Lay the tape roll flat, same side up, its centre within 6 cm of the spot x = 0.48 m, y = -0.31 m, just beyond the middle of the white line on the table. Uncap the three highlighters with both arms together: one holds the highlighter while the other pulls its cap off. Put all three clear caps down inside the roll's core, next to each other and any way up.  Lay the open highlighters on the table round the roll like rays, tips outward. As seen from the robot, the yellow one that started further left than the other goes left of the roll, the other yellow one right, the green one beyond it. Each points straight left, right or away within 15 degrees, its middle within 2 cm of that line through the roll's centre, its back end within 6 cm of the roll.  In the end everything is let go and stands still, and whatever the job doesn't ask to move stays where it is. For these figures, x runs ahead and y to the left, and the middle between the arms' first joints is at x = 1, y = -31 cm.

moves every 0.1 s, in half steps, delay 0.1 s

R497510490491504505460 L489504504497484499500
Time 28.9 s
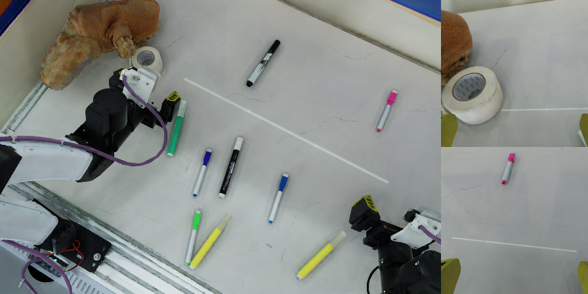C574 R587675273525547585592515465094 L464674345537540584589511455094

R493520481483508507460 L475506508495468499500
R484522468475512512473 L463508512492442498500
R476512463470516515494 L461504516491424496500
R470496460468520516500 L468492521493414495500
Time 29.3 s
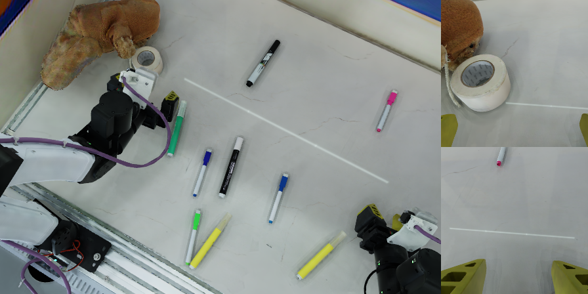C574 R585679270525556579591515461050 L462676344526544586594510467094

R469490458465522516500 L465486523495406496500
R469482458465524516500 L466490517495412499500
R467482455463526517500 L466494509493420500500
R463482448461528516500 L464498502494428501500
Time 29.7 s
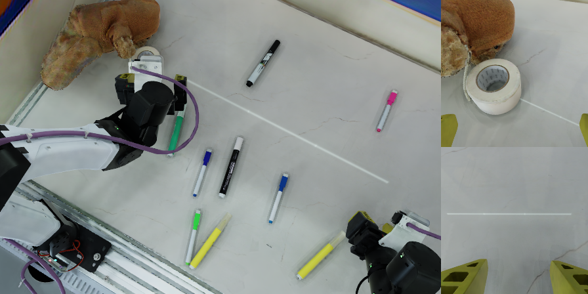C574 R579677265525569568587514454049 L463672349496546589600503502094

R462480443459528517500 L467498499495434503500
R459476438457530518500 L470498497496440505500
R459474434456532519500 L472496496496444505500
R452472430453534518500 L473502502499450505500
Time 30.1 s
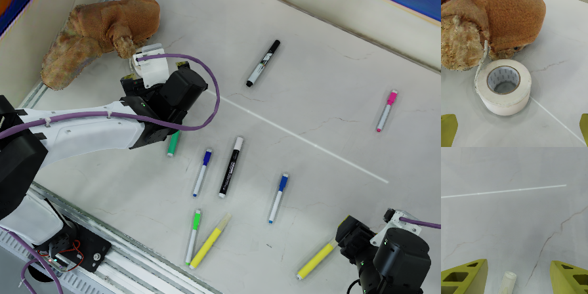C574 R571673261524582552582512444049 L463672351474550583595499531094

R449470425449534520500 L476508507500454504500
R446470423445536521500 L476522507501468509500
R443476418441536523500 L475528505502480511500
R443486427443534522500 L472518500501488513500
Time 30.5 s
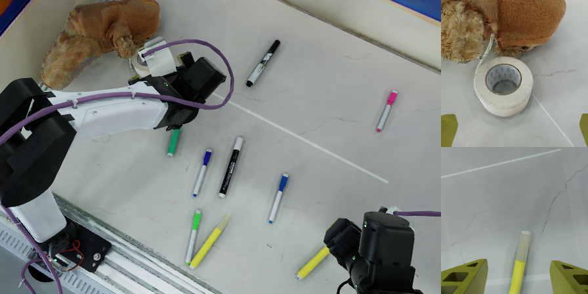C574 R562667256519593533574509433049 L464674353462552576588495547094

R444492436448532519500 L479504500503492512500
R465510456463524512500 L479496500504494514500
R483524471479514508500 L479496500504494514500
R495520475487510505500 L478496499504494514500
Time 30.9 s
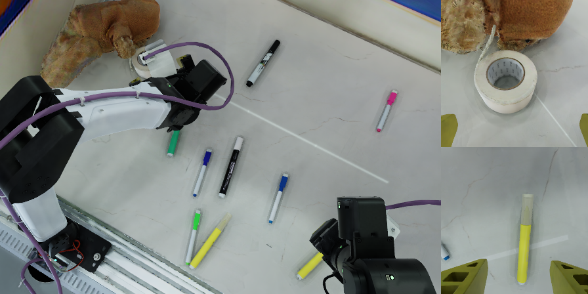C574 R555667252515598513566500425049 L463676353461553576588496548094

R497512479491506505500 L478496499504494514500
R495512480491504505500 L481498499503494512500
R495512480490504503500 L486500499501496509500
R493510481490504503500 L490500499499496505500
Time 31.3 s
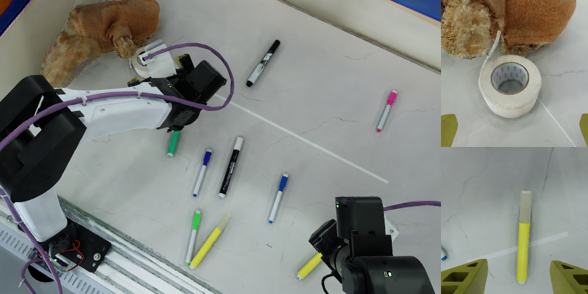C574 R555667252514598512565500424049 L462676353458550576587498549094

R496510481492504502500 L493498500
R496508481492504502500 L497496502
R497506483492502502500 L500496504
R497504488 L505496504
